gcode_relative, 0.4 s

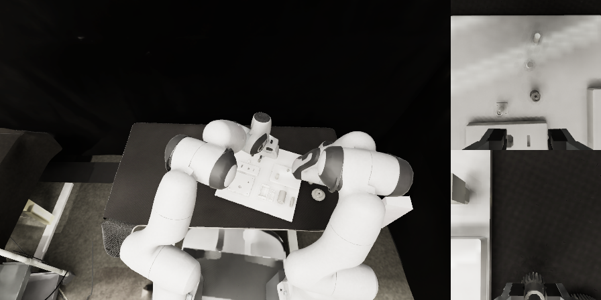R 481 -342 37, -1 0 -100, -27 -96 1, 15. L 575 -65 84, -1 -3 -100, -29 -96 3, 34. Camera -145 49 1152, 57 4 -82, 7 -100 1

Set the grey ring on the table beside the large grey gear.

T1 G91 G1 X-0.1 Y-0.4 Z-0.5 A0.0 B0.0 C0.0 S0.0
T2 G91 G1 X1.5 Y-5.9 Z-12.4 A-0.1 B0.0 C0.2 S33.6
